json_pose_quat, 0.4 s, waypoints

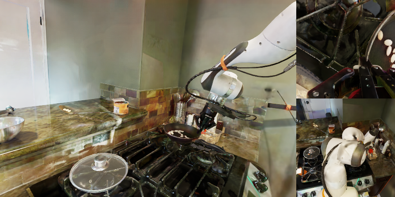R 461 -289 109, 24 21 -95, 71 63 32, 3. Camera 215 494 425, 61 -77 -19, -77 -63 8
{"arm": {"position": [0.461, -0.289, 0.109], "rotation": [0.067, 0.404, 0.900, 0.149], "gripper": 0.003}}

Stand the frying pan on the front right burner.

{"arm": {"position": [0.360, -0.292, 0.120], "rotation": [0.072, 0.410, 0.896, 0.158], "gripper": 0.000}}
